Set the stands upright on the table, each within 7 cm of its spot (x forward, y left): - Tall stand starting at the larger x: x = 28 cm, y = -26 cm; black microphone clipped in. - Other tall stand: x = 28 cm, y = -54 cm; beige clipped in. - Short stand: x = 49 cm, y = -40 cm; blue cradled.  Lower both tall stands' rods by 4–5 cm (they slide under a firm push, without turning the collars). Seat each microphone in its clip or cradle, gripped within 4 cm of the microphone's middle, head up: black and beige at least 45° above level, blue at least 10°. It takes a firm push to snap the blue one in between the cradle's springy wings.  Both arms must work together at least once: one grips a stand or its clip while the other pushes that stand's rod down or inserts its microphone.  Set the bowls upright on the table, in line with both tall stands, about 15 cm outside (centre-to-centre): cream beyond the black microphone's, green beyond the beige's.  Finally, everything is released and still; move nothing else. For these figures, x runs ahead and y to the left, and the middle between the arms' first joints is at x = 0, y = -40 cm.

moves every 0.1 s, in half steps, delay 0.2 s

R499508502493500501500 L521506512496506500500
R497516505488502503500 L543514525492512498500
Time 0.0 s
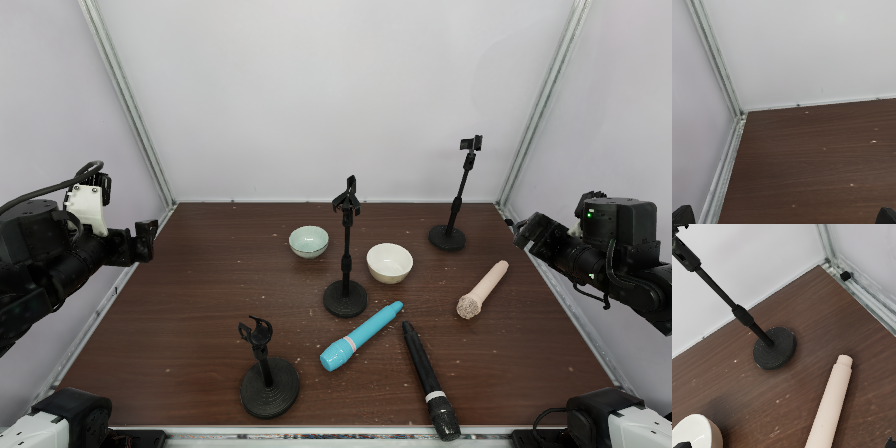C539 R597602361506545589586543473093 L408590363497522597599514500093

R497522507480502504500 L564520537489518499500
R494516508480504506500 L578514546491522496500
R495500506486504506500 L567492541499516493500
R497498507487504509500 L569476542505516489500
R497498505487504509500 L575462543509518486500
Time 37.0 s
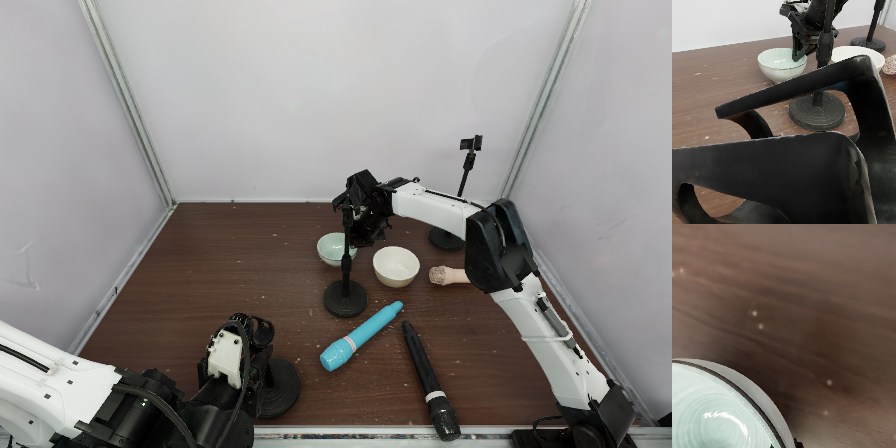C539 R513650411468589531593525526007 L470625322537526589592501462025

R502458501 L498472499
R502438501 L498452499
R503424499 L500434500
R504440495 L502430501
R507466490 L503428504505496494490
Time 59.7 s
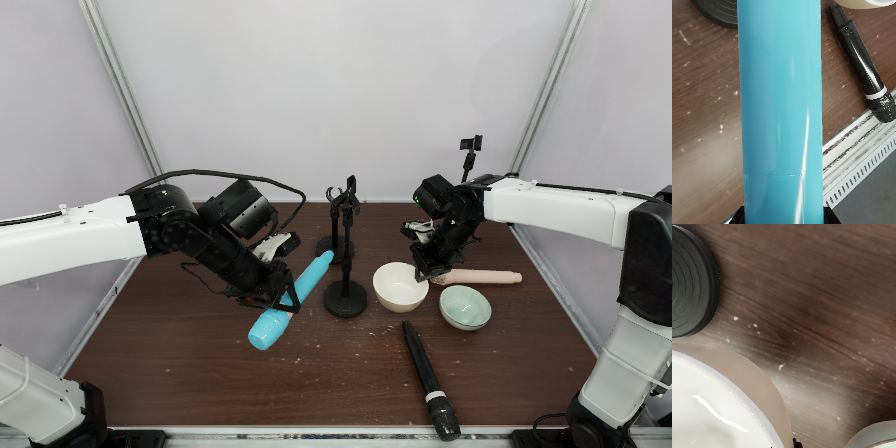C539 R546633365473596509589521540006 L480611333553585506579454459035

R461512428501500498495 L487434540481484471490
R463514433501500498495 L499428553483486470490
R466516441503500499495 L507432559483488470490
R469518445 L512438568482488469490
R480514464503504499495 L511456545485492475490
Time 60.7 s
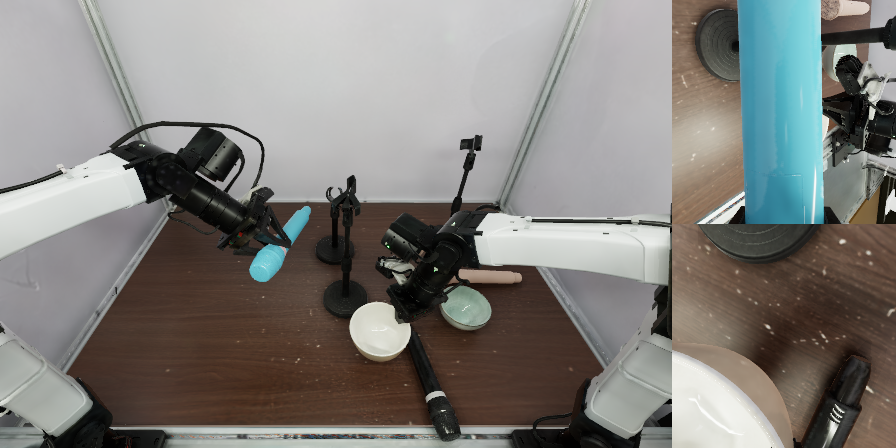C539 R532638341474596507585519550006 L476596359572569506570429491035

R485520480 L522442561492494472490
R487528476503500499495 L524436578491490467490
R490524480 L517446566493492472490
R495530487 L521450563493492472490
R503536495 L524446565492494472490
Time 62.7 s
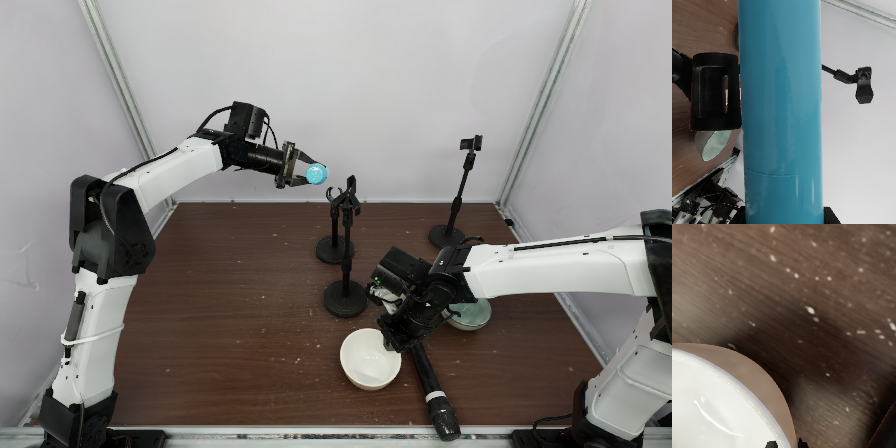C539 R527647335470595506583522552025 L493591412592536513528414542035

R512510494498500495500 L539466503498504481490
R511506496 L529458496505506485490
R510476498 L517456493508506488490
R512450499 L510456494511506490490
R513428502505496498500 L508462493511506492490
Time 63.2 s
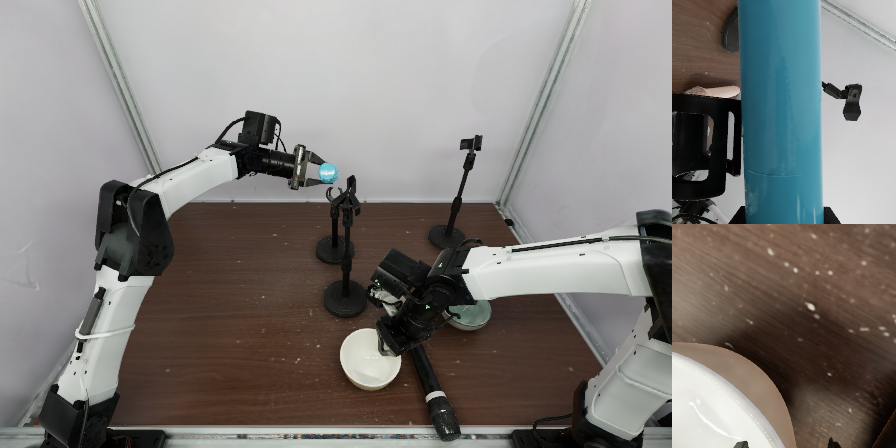C539 R528649335471596505583523551039 L499593417594531512520417552035

R509404509512492503500 L508466493511506492490
R506406525523484511500 L508468493510506494490
R507422537532474516500 L507476495509504495490
R511442552541468515518 L504484495505502498490
R511454565546466515518 L502498496
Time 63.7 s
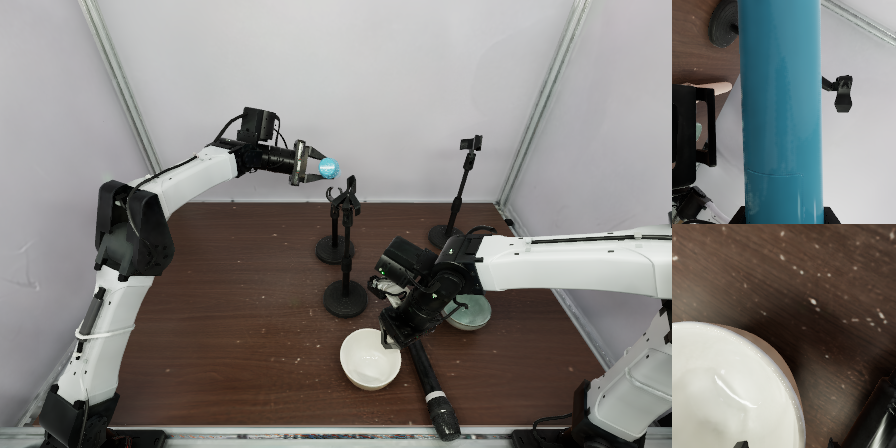C539 R528640335469595506581523555039 L499590417595528512519415549035

R508460579549466517530
R502456588552464521519
R498450592556462522529 L497504501
R495446593555462524518 L497504501
R492442591557460525512
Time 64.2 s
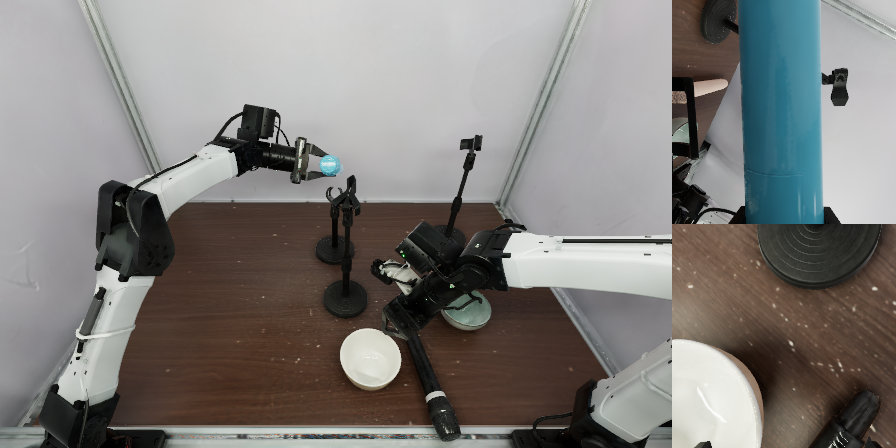C539 R532636346458589520567515573080 L500588416596526511518414547035

R491440589557458525500
R488440585559458526500
R487436583559458526500
R482434580560458527500
R479432581561458525500
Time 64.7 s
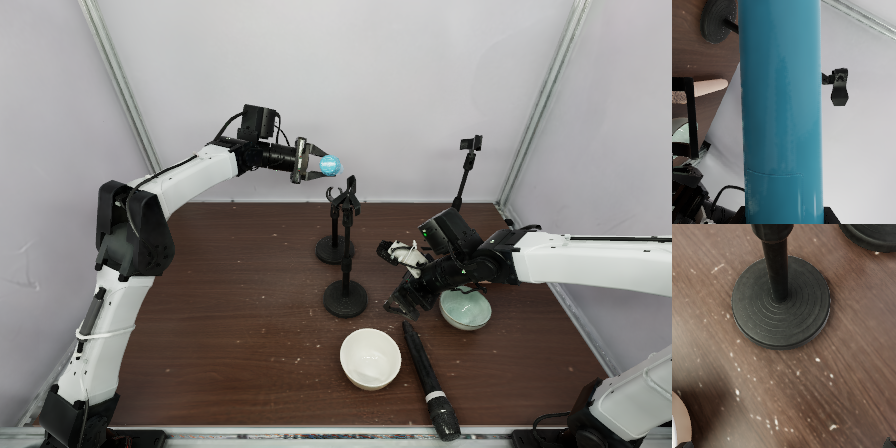C539 R534634359446578531553503585091 L500588416596526511518414547035

R477436580560458522500
R476442577558458521500
R474442576558458521500
R473434576560458522500
R467424577564458524500
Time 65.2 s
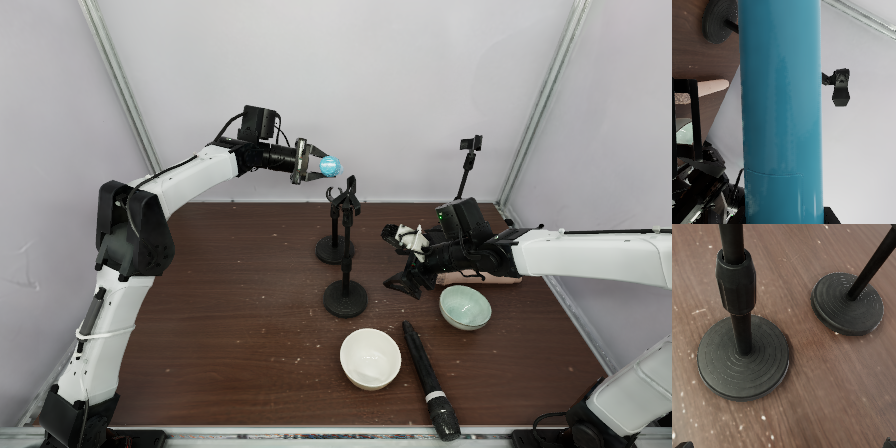C539 R532629374430561537534483593091 L500589416596527511519414547035

R463412582567458523500
R459402585570460525500
R460400583570460525500
R463404578568462524500
R465408577567462523500
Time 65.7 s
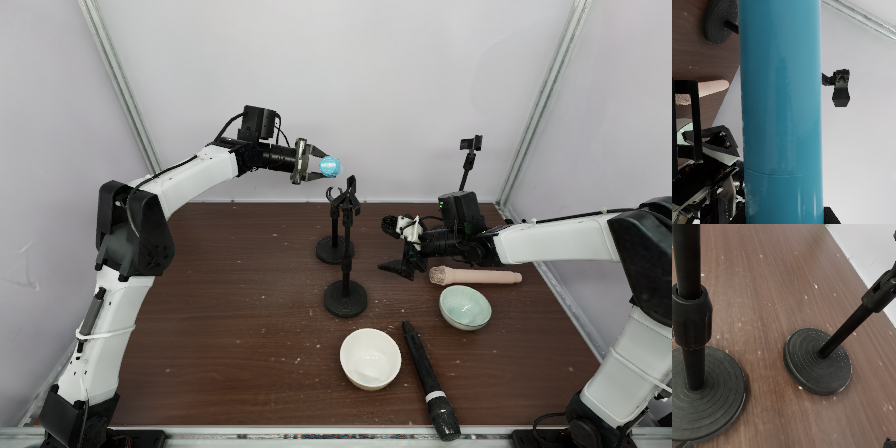C539 R528625387417543535518462591091 L500589416596527511519414547035

R470410572567462523500
R473414569565464522500
R478418560563466521500
R481424553559468520500
R489432537549476514500 L501496498
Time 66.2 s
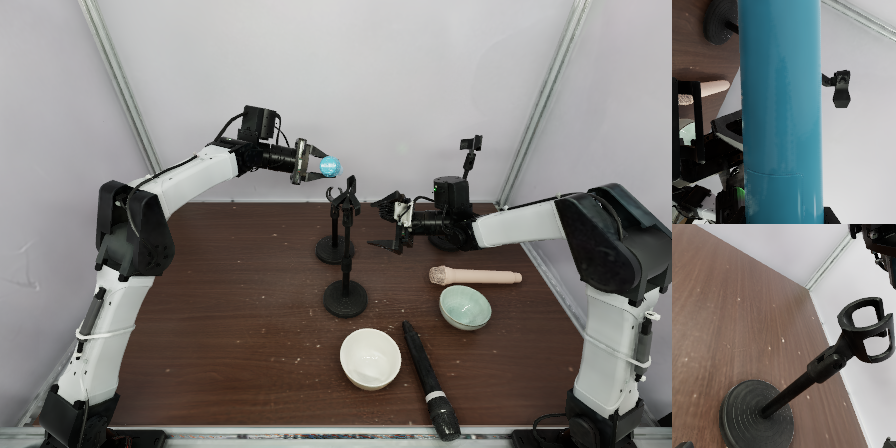C539 R522619400408526528508441581091 L500589416596527511519414547035

R494438531543480512500
R496442527539482512500
R497446530537484511500
R500454529533488509500
R503460526530490508500
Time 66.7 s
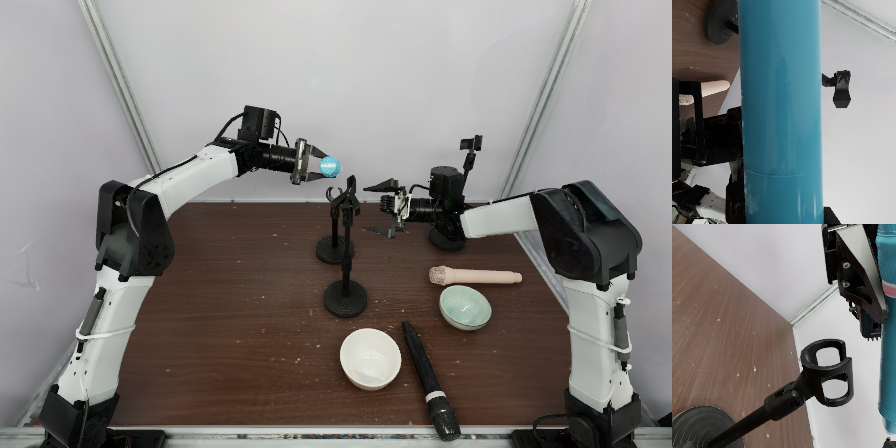C539 R518613408403513519503426567091 L500589416596527511519414547035

R504458524528490507500
R505460522525492508500
R507462523525492508500
R507464523523492507500
R507464523523494507500
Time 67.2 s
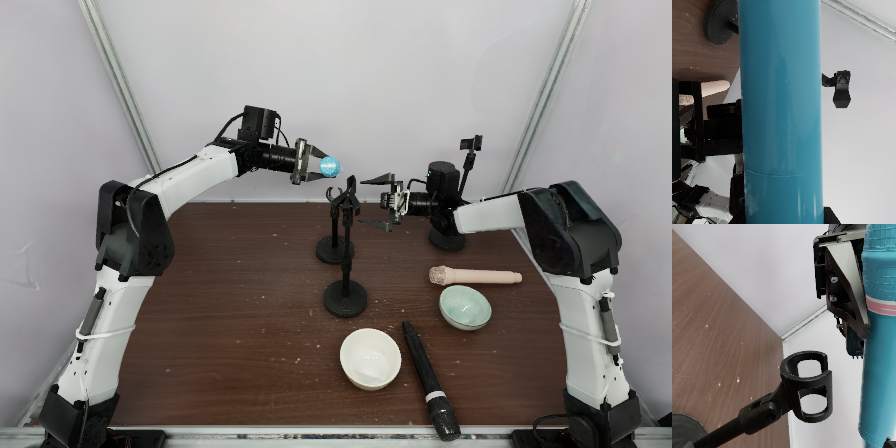C539 R517611410401509514502420560091 L500589416596527512519414547035

R509466518520496505500
R510468511516498503500
R510470511514500502500
R509472513514502502500
R511472514514502502500
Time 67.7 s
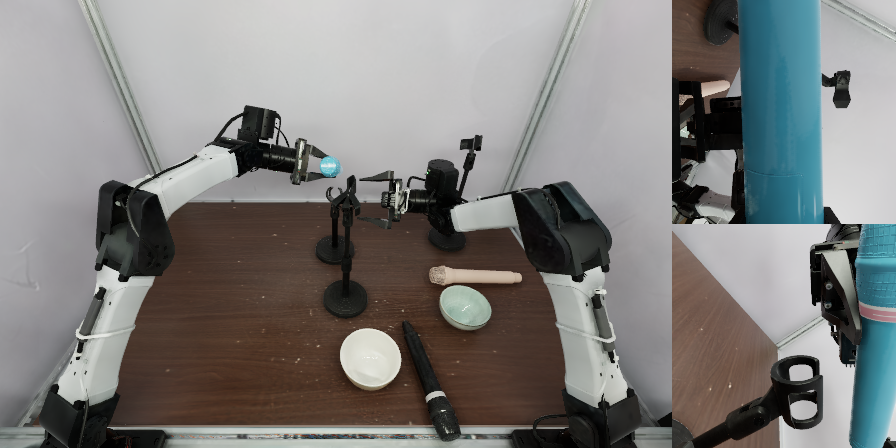C539 R516610412401506511501418557091 L500589416596527512519414547035

R510476511512502503500
R507486508508502502500
R504494502
hold
hold
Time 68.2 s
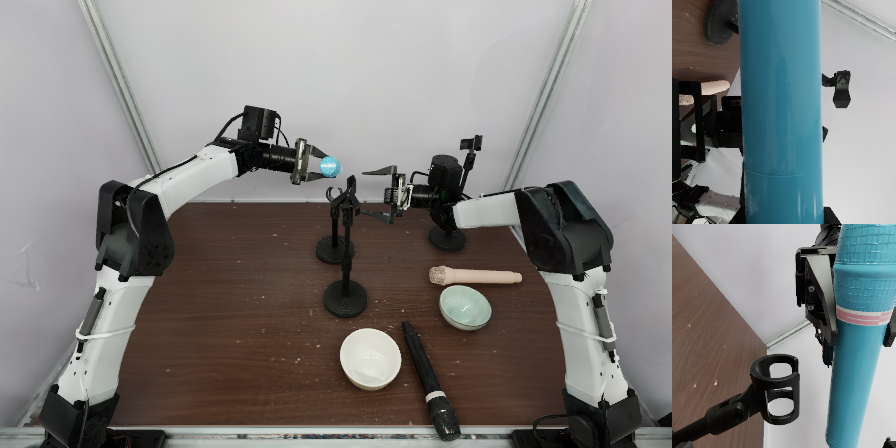C539 R518607414401504512502415552091 L500589416596527512519414547035

hold
L501502494503500499490
L501506489
L501508485505500498490
L505502485511500496490
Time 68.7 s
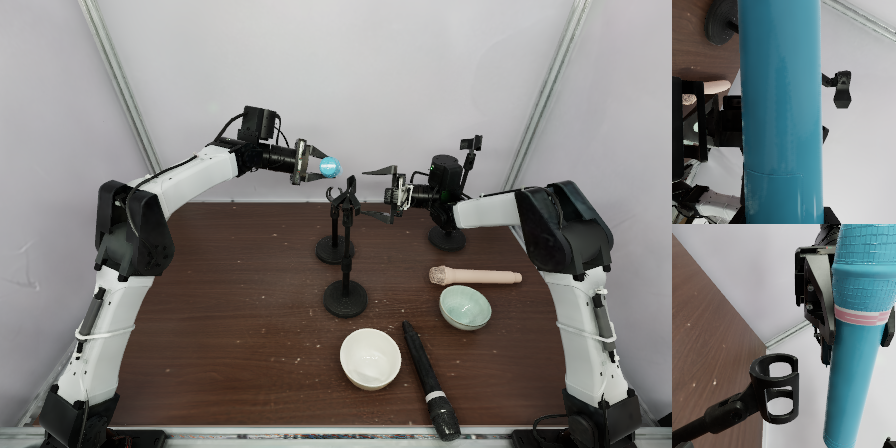C539 R518606414401504512502414552091 L500590416595528511519415548035

L507504486513502495490
L509506486513502495490
R482498500503498499500 L508512488513502495490
R465496503504498500500 L505518489512500494490
R453496506507500499500 L507518490512500494490
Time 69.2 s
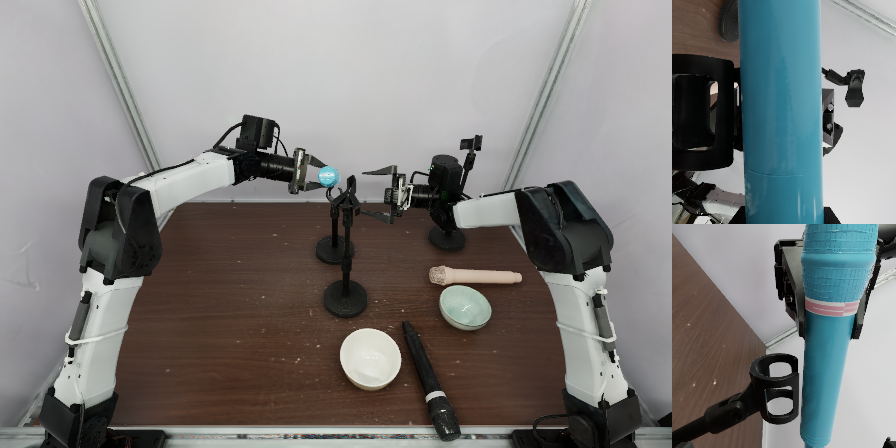C539 R518606414401504512502414552091 L499594411595529511520415549035

R444504506 L505522489506500496490
R437518507 L508520493
R439524511493502497500 L509520495
R444524515493504497500 L508520497
R447524517491504496500 L508520497
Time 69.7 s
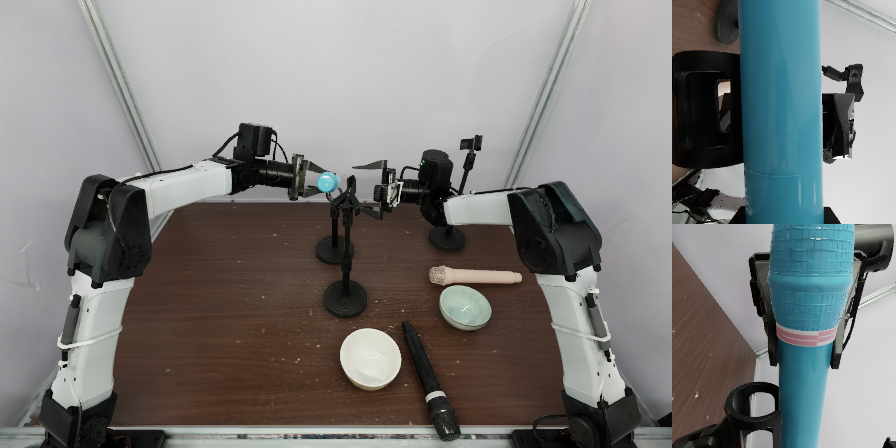C539 R510603414401502510503411546091 L498595410596526514517412543035

R463522513491506496500 L507518499
R465522512491504496500 L505518498
R468522511491504496500 L504516500
R472522511493504497500 L502516501
R480524508491504496492 L501514503
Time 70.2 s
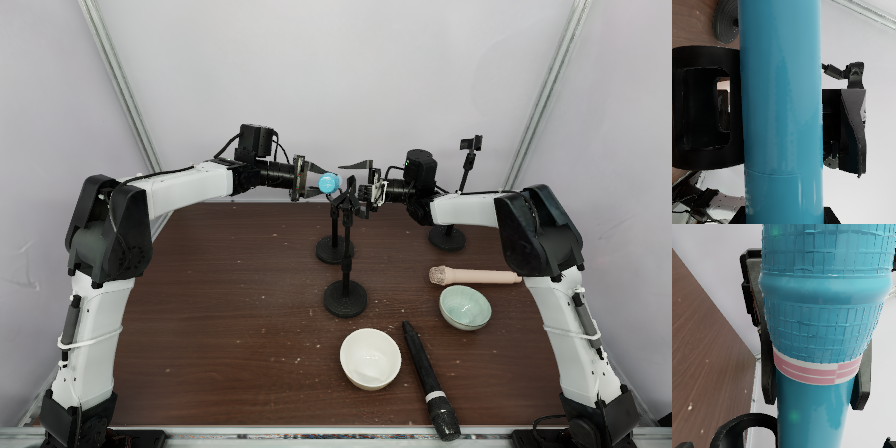C539 R502603415401502510502411546091 L499595409596525513517411543035

R487524505491504496492 L501514503
R490522506493504497494 L501514503
R490520506493504497500 L501514503
R491520505493504497500 L501514503
R491518505493502497500 L501512503
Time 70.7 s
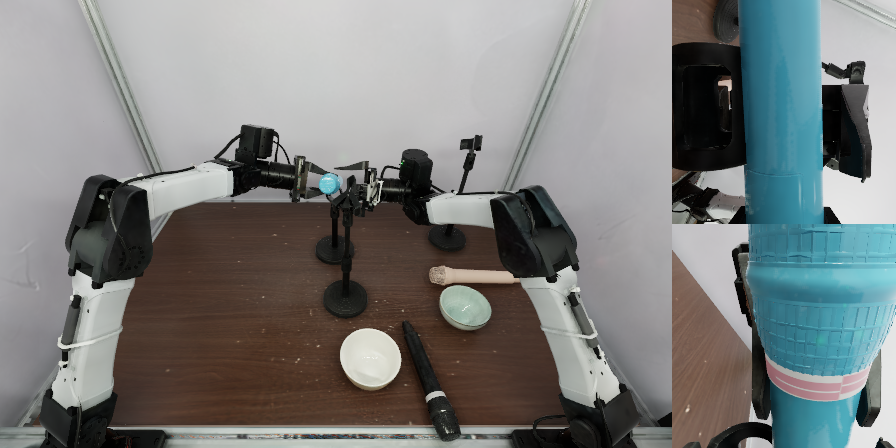C539 R501604416401503511503411546085 L500595409596525513517412543035

R495512502 L501512503
R497506501 L501512503
R499502497500500500483 L500516500
R500502496502500501483 L499520497
R500504496502500501460 L498524495
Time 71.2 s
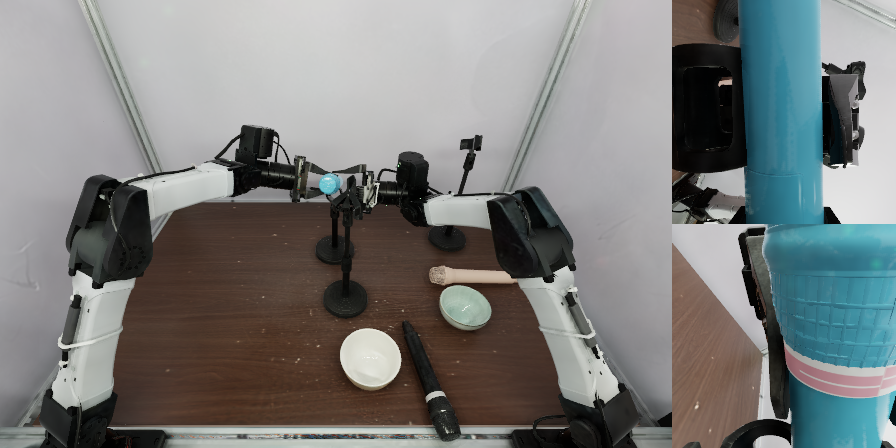C539 R500606416401505512502413549079 L500595409596525513517412543035

R501508494502500501460 L495528491
R502510492502500501460 L496526489
R501508489504498500460 L496514494
R502506487502498501462 L497504496
R500508487502498501462 L496506494
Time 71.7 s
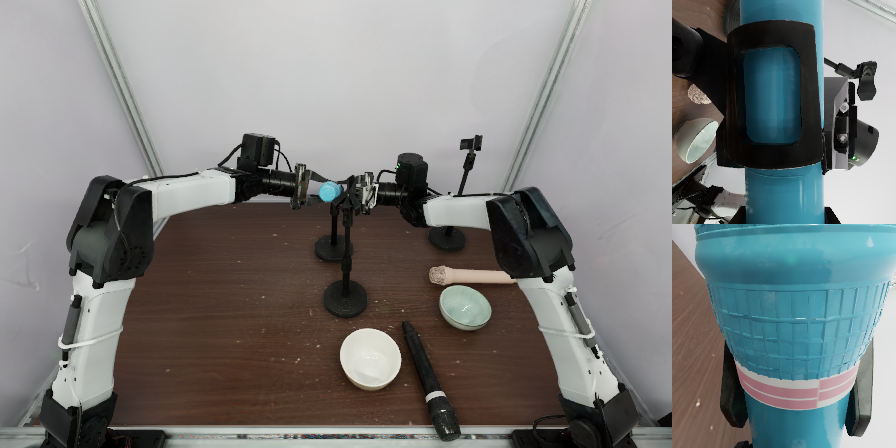C539 R499607417401506513502413549038 L500600408596525511518412544035

R500508487502498501462 L495506496
R500508487 L495506496
R501506489 L497504496
R501506489 L497504496
R501506489 L496504498498496504490
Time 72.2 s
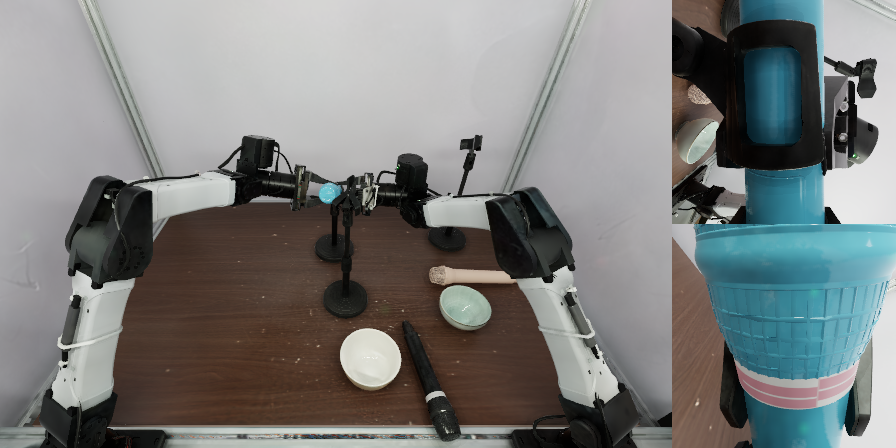C539 R499608416401505513501412548038 L500600408596524511517411543035

R501506489 L496504498498496504490
R501506489 L497504496
R502506492 L496502498496496503490
R501506494 L497502501496496503490
R500504496 L497502501495496502490
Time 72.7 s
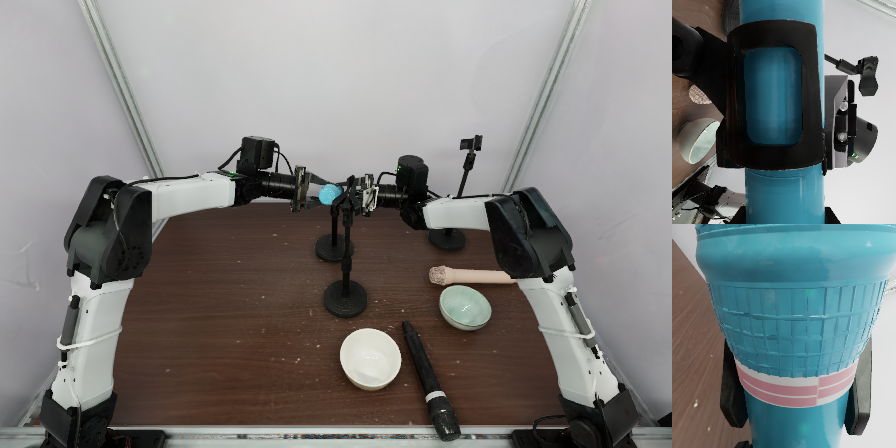C539 R499608416401504513502412547038 L500600407596524511518411541035

R500504496 L496500503495496502490
R500504496 L496502503495496502490
R500504496 L496500503495496502490
R499504497 L496500503495496502490
R501504498 L496500503495498502490
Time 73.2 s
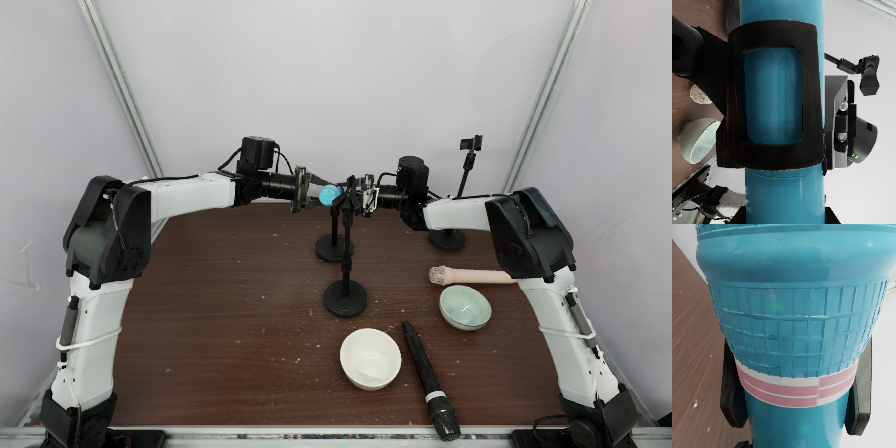C539 R500608415401504513503412547038 L500600407596524511518411541035

R499504497 L496500503
R500504500 L496500503
R500504500
hold
R500502500498498499540 L500498500498500499540
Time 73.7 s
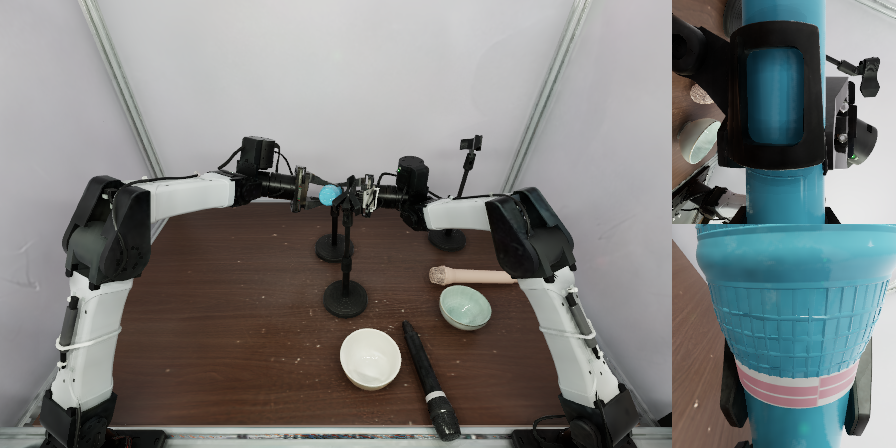C539 R499608415401504513502412547038 L500601407596525511518411542035

R500502500498498499540 L502498501500500500540
R500500500500498500540 L502496501503500499540
R503484504509500504512 L505478498517508493517
R502478505510500507508 L507472499522510491513
R502478505512502508505 L507472499522510491507
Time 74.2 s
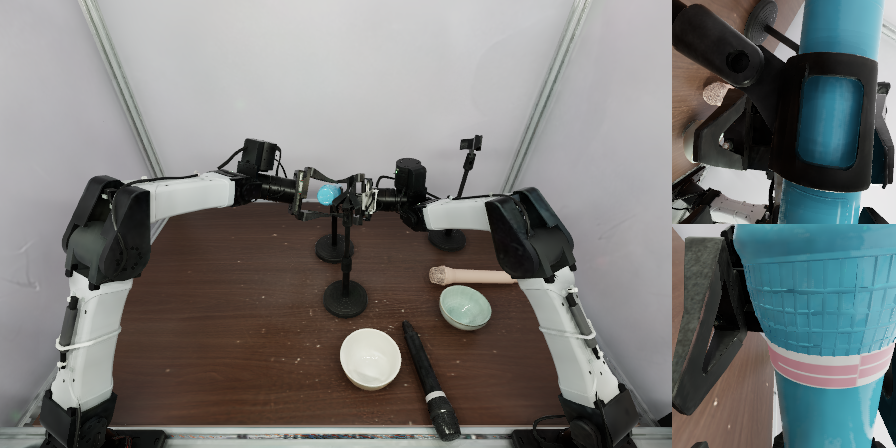C539 R499611415401508512499415553081 L499604407594531513519418553081

R502478505510502507500 L509472500522510491500
R502482505509502504500 L507474499520508492500
R502490505 L506478501514506494500
R502494505 L504484502509504495500
R502496505 L503490504505502498500
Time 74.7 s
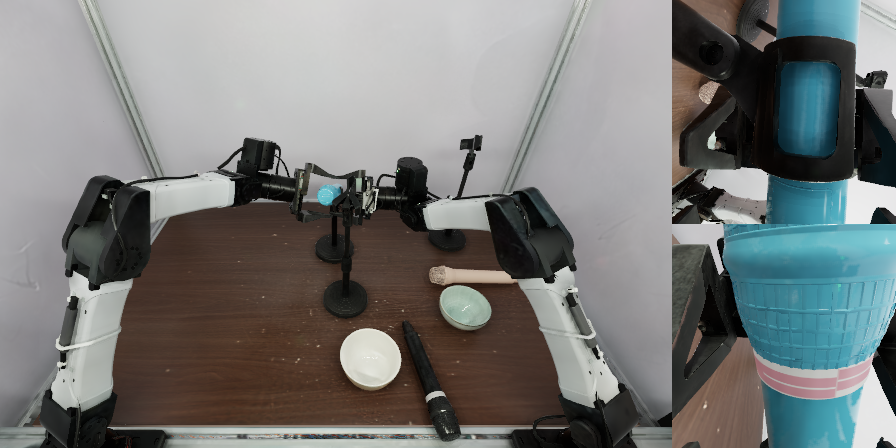C539 R499609415401506512501413549085 L499602407595527512519413546088

R503498504 L501494503
R501498503
R525494499 L499506502
R549488495 L499508502
R573484491498504504500 L499508502
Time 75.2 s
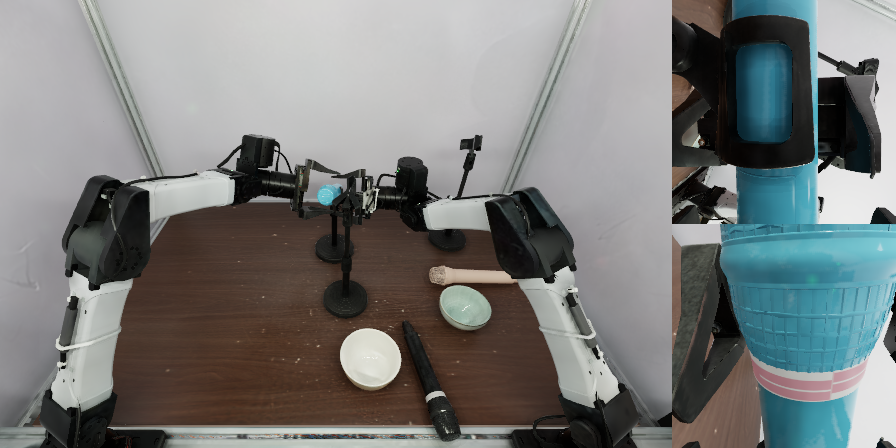C539 R499609415401505512501412548085 L500600407596525512518412543088

R594472490497510505500 L500508500
R592452493500522513500 L483500498
R579444493499532520500 L466494497
R564448495498538523493 L446486492
R562458505494546526493 L427480485498498504500
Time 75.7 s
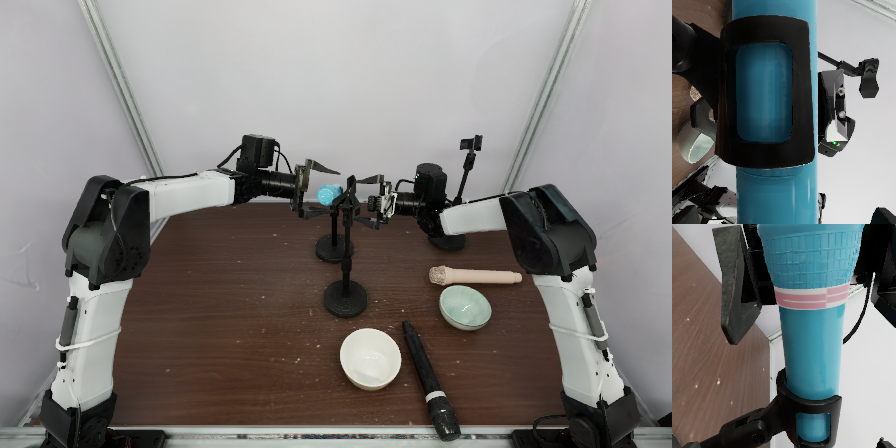C539 R513611413402504520507415553085 L499600407596525512518411543088

R562462514493550528488 L414474472498500508500
R564460520495554529492 L412462458502502510500
R565456522494554531488 L414466439506506514500
R566454520496554531492 L415486424504508520500
R552454516499542526495 L437502432500506518500
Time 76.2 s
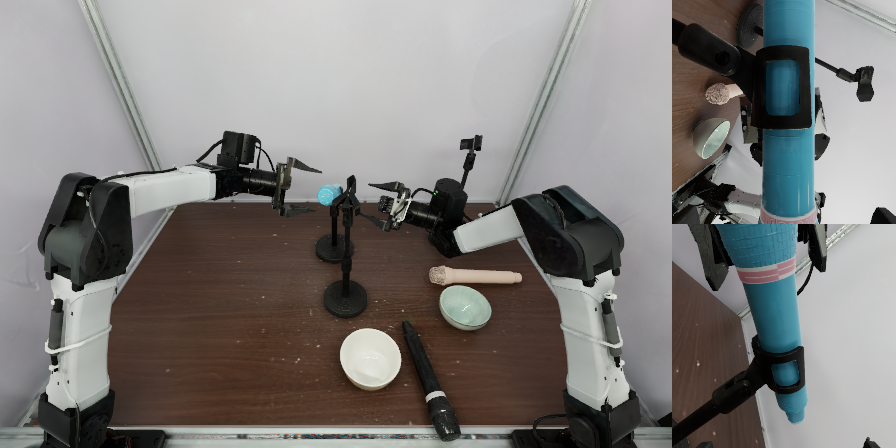C539 R522611413410496544530422554070 L486597406595529514521412542088

R550456515499542524500 L446518423499508521491
R551458514499544526500 L452530415499508524491
R543464507499536521500 L459530425499508521494
R542464505499538524500 L459528418501506525488
R544464506499540526500 L463530416504506529488
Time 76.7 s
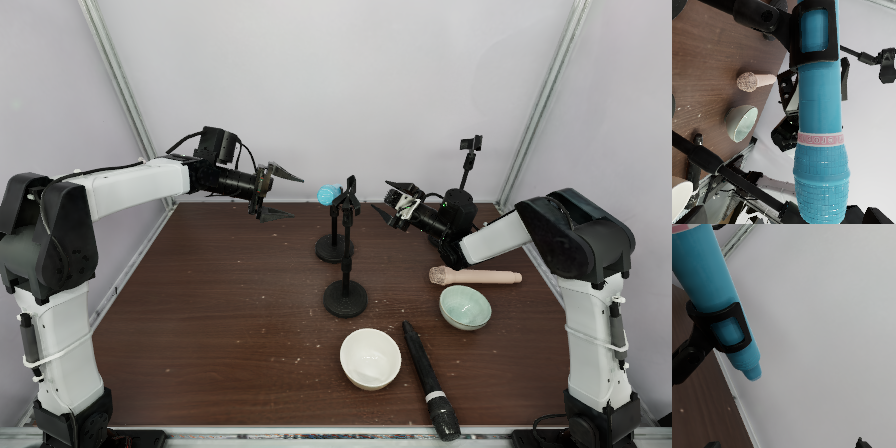C539 R531610416425490565551429548065 L478599395592539510533414538079

R538466500499534521500 L468530427500504527492
R542466500499538526500 L476532420501506529487
R548464501498542528500 L486538413501508534488
R542466500499534524500 L492538421500506529492
R547468500499538526500 L499538415500508531488
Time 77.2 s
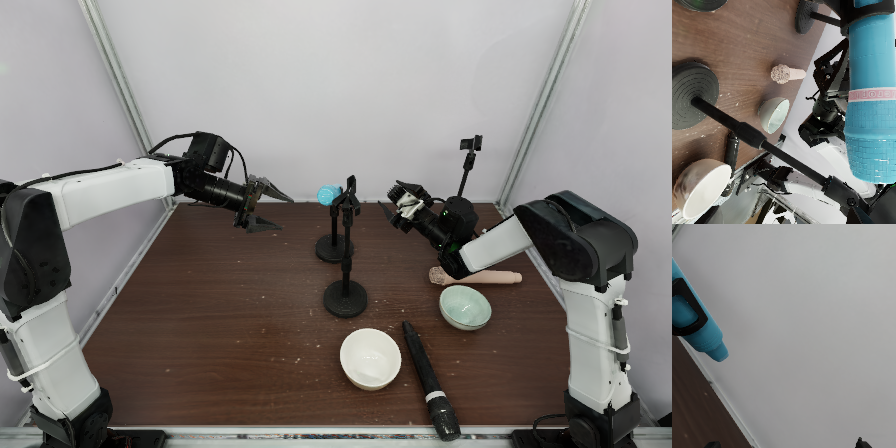C539 R536610417441486579567436539065 L474602385586550509545417533056

R553466501498542528500 L500536418501508534488
R558470499496548531500 L508544410502510541489
R562470496495550533500 L514546402502510543500
R566472496497552534500 L513548404503510546500
R571474496497552534500 L510548409503508546500
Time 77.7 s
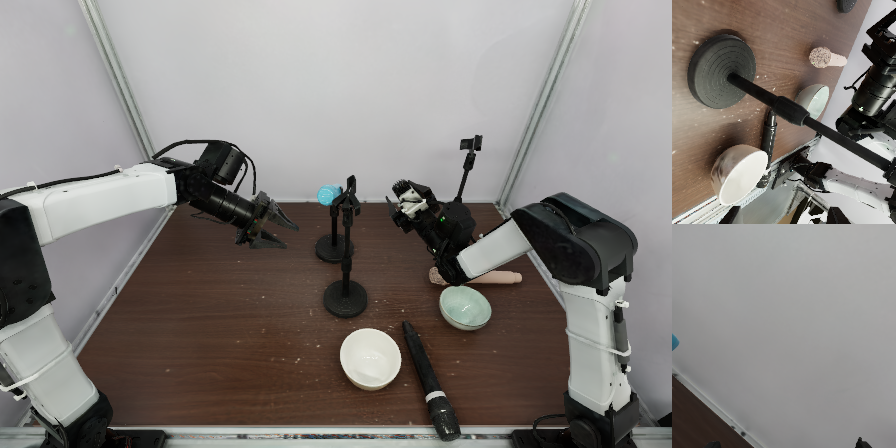C539 R542610418462484591581447525065 L480607371577564504561425526041

R573476495497554534500 L510548414504506546500
R572478493494554535500 L511546417504506546500
R571480492496554536500 L511542421505506545500
R569480491496552536500 L510538427505504545500
R568482493494552535500 L511536436506502543500
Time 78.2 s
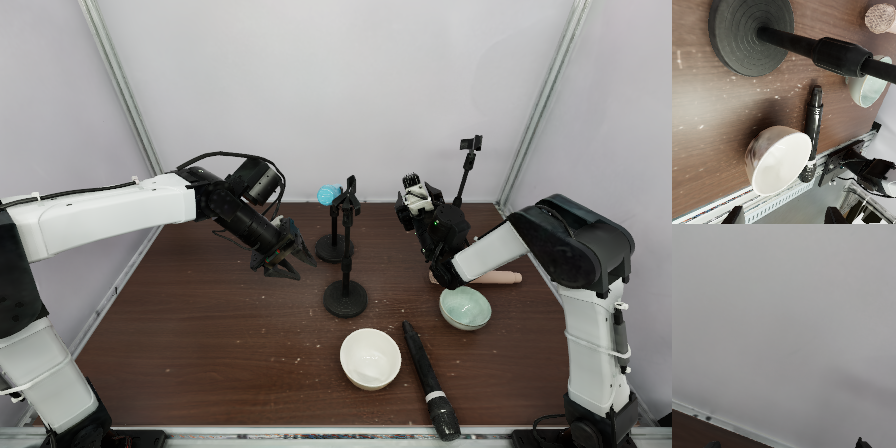C539 R552610418493484599593463500065 L488615353560580499579440515041

R565482494494552535500 L513542442505500545500
R563484493495552533500 L509552444503500544500
R561486489494552531500 L505552449503498544500
R557490487495548529500 L500548453502498541500
R553492486493546528500 L499540460503498539500
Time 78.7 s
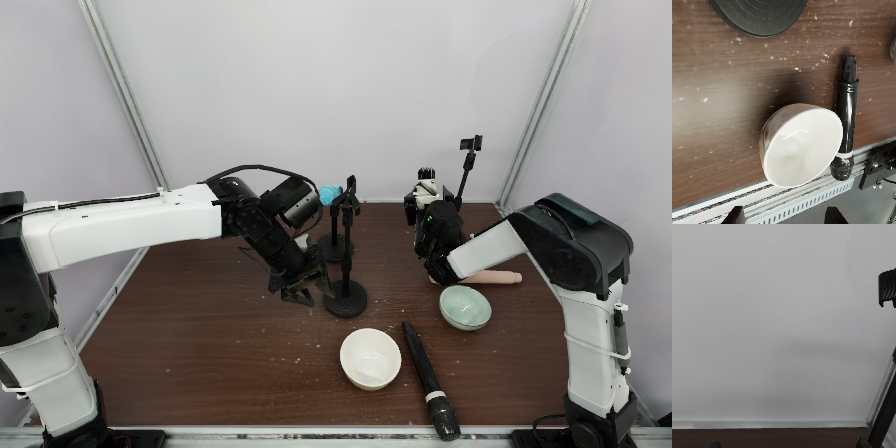C539 R562610418525489596594480473065 L496620341545590499589456505041

R547494485495542524500 L498538463504498538500
R540494486495538520500 L491536467503498535500
R529492485498528514500 L483530476503496530500
R524494487497524512500 L480526482503496526500
R521494488496520509500 L480522486502494523500
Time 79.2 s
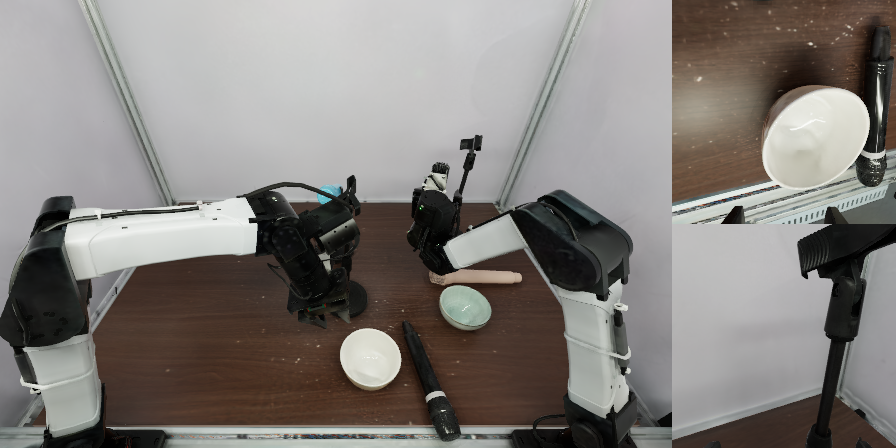C539 R569610417548496588587492452065 L502625333532595499595468499041

R519492489497518507500 L483520485502496523500
R515490492497514505500 L481520484501496521500
R513490491497514505500 L480520486501496521500
R515488492497514505500 L478520485501496521500
R515488492497514505500 L481520484503496521500
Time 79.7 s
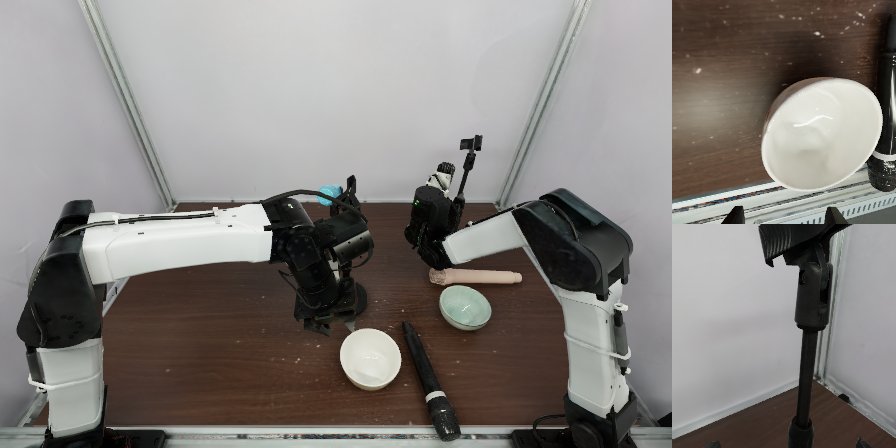C539 R571611416555499584583495445065 L503626331527596500596473498041

R513490491498512504500 L482520487501496521500
R512488493499508502500 L478518490502496519500
R511486492500506500500 L475514497501494516500
R508484493 L472512498501494516500
R507484495 L472510498501494516500
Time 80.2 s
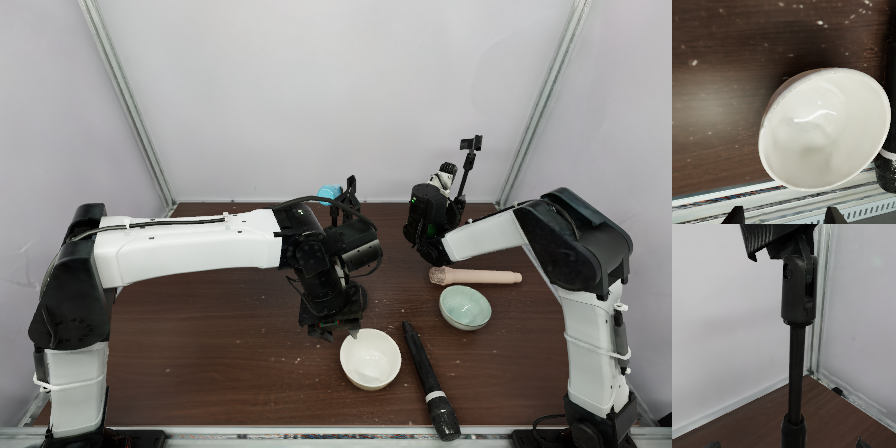C539 R572612416559500581581497441065 L505628329524597500597476497041

R507486495 L474510499502494514500
R507486495 L477510498501496512500
R504486495 L484510497500496509500
R502490496 L490508497499498506500
R501496498 L492506498
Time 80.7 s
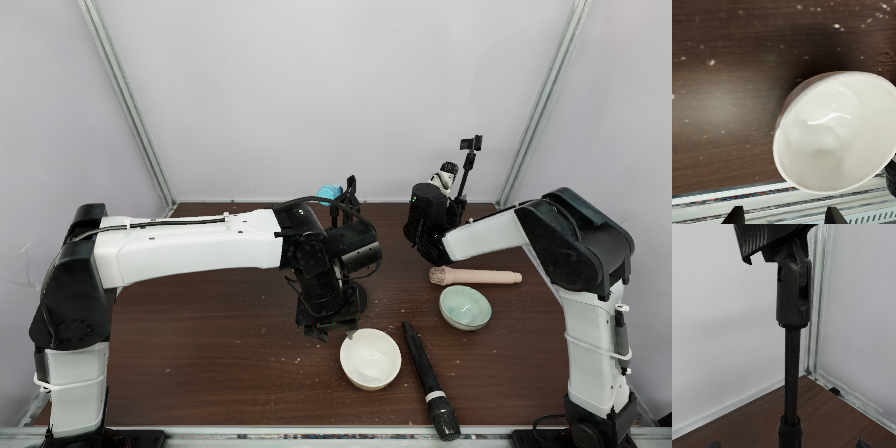C539 R573610415560500580580498440065 L502628329519598501598481499041

L496506498
R499504502
hold
hold
hold
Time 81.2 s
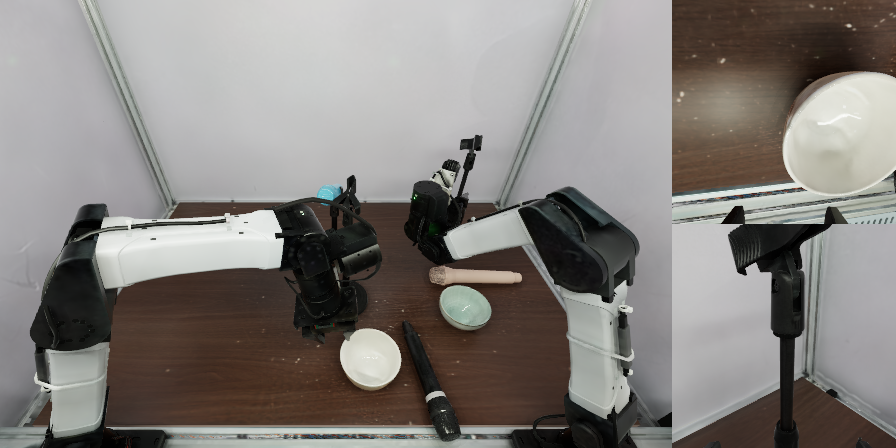C539 R573609415560500580580498440065 L501629329517599501599483500041

R502500510498508499500
R505500518498518499500
R508502524498526499500
R512522526495532497500
R517544526487536494500 L507524499
R521548526486538493500 L514544498
R532542526487536494500 L521564497
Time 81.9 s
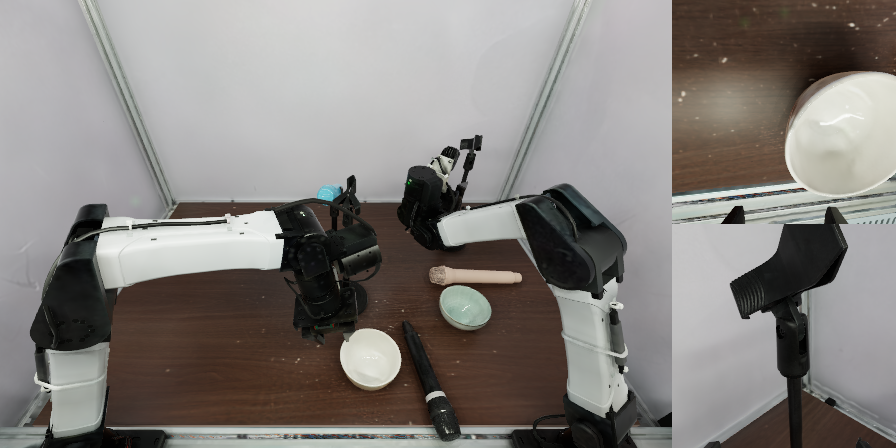C539 R572604419570499572572502430065 L501630329516599501599484500041

R539538525491532496500 L529570499
R550538526491522496500 L532564502503500493500
R556540531491514496500 L533554505504500491500
R552542530491508496500 L531542506504498491500
R544540532492504498500 L530534508504498491500
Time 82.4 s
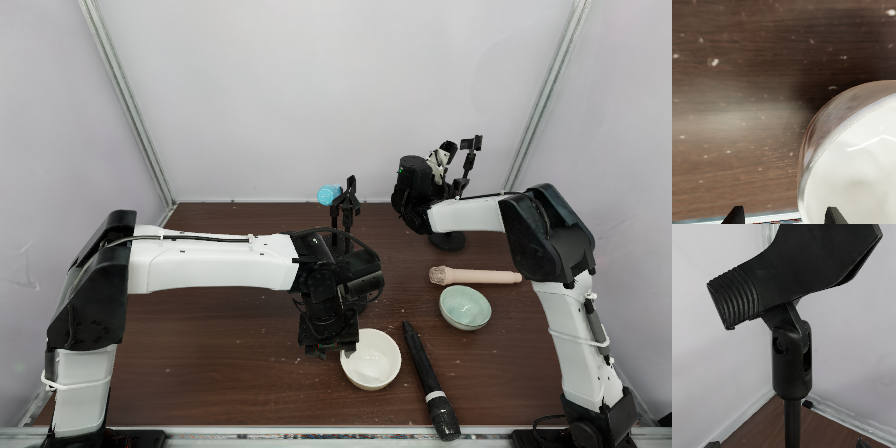C539 R578604424581499559559500419065 L502644327513599499599487499041

R525540527492500498467 L523520507503498493488
R508540520492496498467 L519508507503498493488
R499542515493496497478 L514500507503498495492
R498544514493496497500 L511498505
R498542513495496497500 L509498504
